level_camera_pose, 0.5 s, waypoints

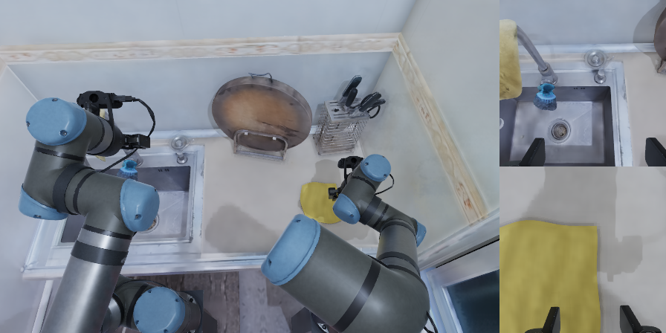R 325 986 468, -1 98 20, 100 0 4, 55. L -326 628 449, -4 87 49, 100 2 5, 88. Camera 1059, -1 85 52, 100 1 0
R581746367499598520600500504055 L419657362496587549600502505088

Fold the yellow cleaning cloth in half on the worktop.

R583760370499598519600501504055
